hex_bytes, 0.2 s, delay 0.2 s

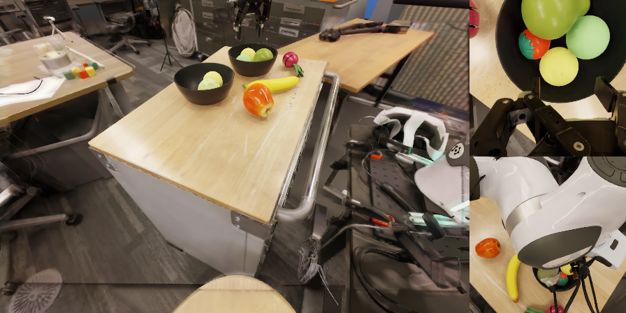R 43 203 730, 0 100 0, -92 0 -40, 67. Camera 305, -1 74 67, 100 2 0

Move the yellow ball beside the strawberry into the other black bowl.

8018018E08008008003BC
